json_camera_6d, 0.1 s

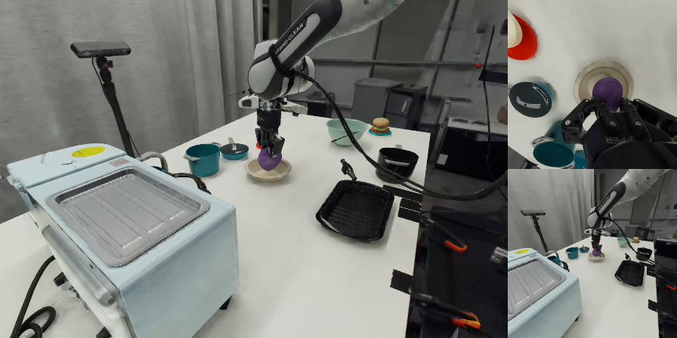R 49 -34 843, 3 89 46, 49 39 -78, 36. Camera 427, -2 -89 -47
{"arm": {"position": [0.049, -0.034, 0.843], "rotation": [0.873, -0.248, 0.419, 0.486, 0.391, -0.781], "gripper": 0.036}}

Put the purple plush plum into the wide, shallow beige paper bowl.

{"arm": {"position": [0.049, -0.020, 0.851], "rotation": [0.873, -0.243, 0.423, 0.487, 0.395, -0.779], "gripper": 0.000}}
